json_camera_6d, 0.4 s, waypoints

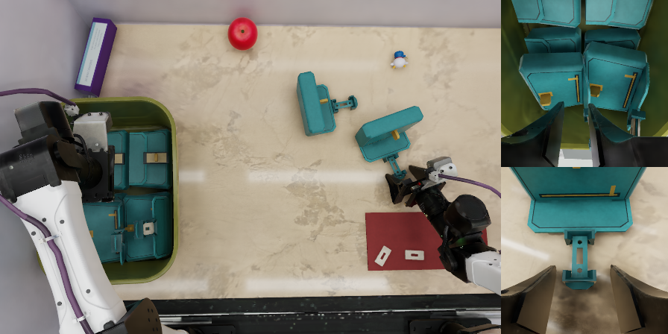R 378 14 865, -32 -77 54, 94 -34 8, 62. L -286 53 670, -9 9 99, 100 -4 9, 22. Camera 870, 4 -12 -99
{"right": {"position": [0.378, 0.014, 0.865], "rotation": [-0.121, -0.536, -0.836, 0.938, -0.337, 0.080], "gripper": 0.062}, "left": {"position": [-0.286, 0.053, 0.670], "rotation": [-0.051, -0.995, 0.087, 0.995, -0.043, 0.089], "gripper": 0.022}}

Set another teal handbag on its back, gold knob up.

{"right": {"position": [0.378, 0.014, 0.865], "rotation": [-0.121, -0.536, -0.836, 0.938, -0.337, 0.080], "gripper": 0.062}, "left": {"position": [-0.282, 0.047, 0.657], "rotation": [-0.041, -0.998, 0.041, 0.994, -0.037, 0.099], "gripper": 0.022}}
